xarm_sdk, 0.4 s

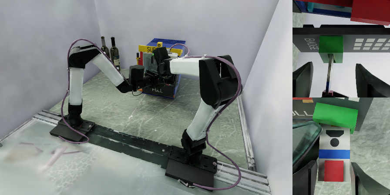R 315 -110 193, 84 2 -54, 2 -100 1, 33. L 348 -79 185, 87 -49 -11, 12 0 99, 45. Camera -447 -266 627, 77 29 -58, 35 -94 0
right.set_servo_cartesian([315.0, -109.6, 192.7, 179.2, -57.2, 2.1])
right.set_gripper_position(326)
left.set_servo_cartesian([347.7, -79.5, 185.3, 96.2, 3.1, 61.1])
left.set_gripper_position(442)

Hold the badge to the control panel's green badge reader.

right.set_servo_cartesian([314.8, -109.8, 192.6, 179.1, -57.1, 2.2])
right.set_gripper_position(0)
left.set_servo_cartesian([360.2, -87.5, 181.4, 96.4, 3.1, 60.9])
left.set_gripper_position(443)
